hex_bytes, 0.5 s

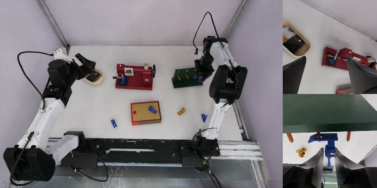R 337 762 517, 0 100 4, 99 0 10, 18. L -285 616 497, 11 30 95, 86 -51 6, 82. Camera 874, -1 88 48, 100 1 0

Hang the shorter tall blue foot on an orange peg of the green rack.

8597FF81C7FF8087FD9EC800800800800800800000
